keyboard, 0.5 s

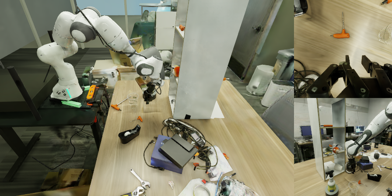R -2 732 948, -20 98 -7, -38 -1 93, 30. Camera 872, 0 59 80, 100 0 0

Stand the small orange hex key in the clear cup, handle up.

> a13 f20 s16 k2 j5
